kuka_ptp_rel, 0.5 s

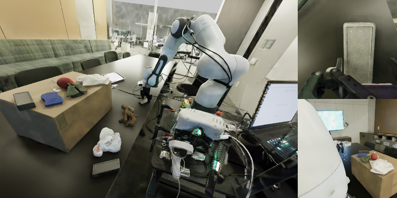R joints -53 54 10 -115 -41 164 -69, 411 -334 39, -5 -3 -100, -88 47 3, 77. Camera 195 564 627, 17 -84 -52, -95 -29 15

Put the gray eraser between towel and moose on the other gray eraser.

PTP_REL {A1 0.41, A2 -0.31, A3 -0.48, A4 -0.66, A5 -0.11, A6 0.69, A7 0.36}
GRIP(73.7)
